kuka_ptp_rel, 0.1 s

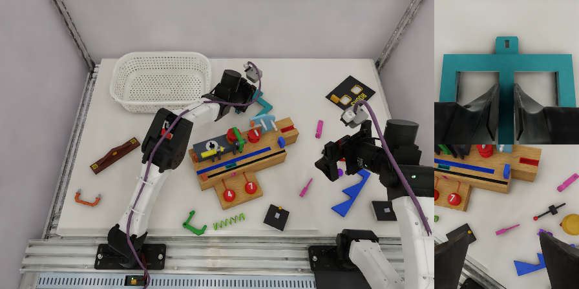R joints -3 44 56 -53 -31 -21, 213 -237 234, 66 48 -57, 56 -83 -6, 91. L joints -31 144 110 3 11 8, 555 -52 25, 63 -59 -51, -69 -72 -1, 18. Camera -182 46 958, 50 1 -86, 1 -100 -1

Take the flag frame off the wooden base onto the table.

L: PTP_REL {A1 0.01, A2 -0.01, A3 -0.11, A4 0.15, A5 0.04, A6 -0.06}
L: GRIP(7.3)
